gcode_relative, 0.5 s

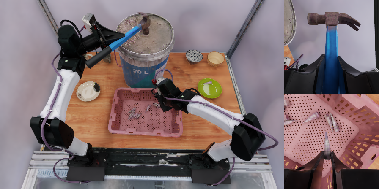R 255 -79 138, 49 30 -82, 54 -84 2, 14. L 367 104 494, 49 -87 10, -21 0 98, 25. Camera -175 5 968, 51 3 -86, 2 -100 -2

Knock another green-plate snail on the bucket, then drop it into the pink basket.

T1 G91 G1 X0.0 Y0.0 Z0.8 A0.0 B0.1 C-0.1 S31.8
T2 G91 G1 X-1.0 Y0.0 Z0.7 A0.0 B0.0 C0.0 S0.0
